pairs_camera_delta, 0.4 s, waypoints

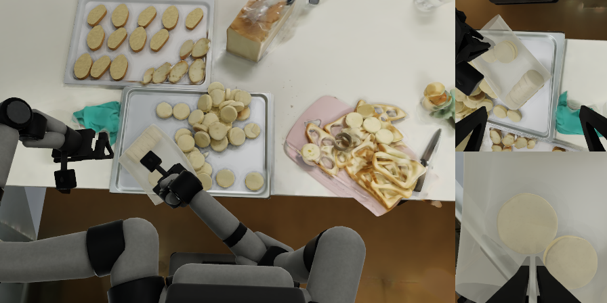R -171 92 1216, -32 5 95, 66 -71 26, 5. L -332 11 1057, 31 34 89, -95 7 30, 89. Camera 1204, 1 -34 -94

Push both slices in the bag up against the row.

R: position x=-2 y=+2 z=+8 rotation rx=-0.3 ry=+0.2 rz=+0.0 grip=+1 | L: position x=+0 y=+0 z=+0 rotation rx=+0.1 ry=-0.1 rz=+0.1
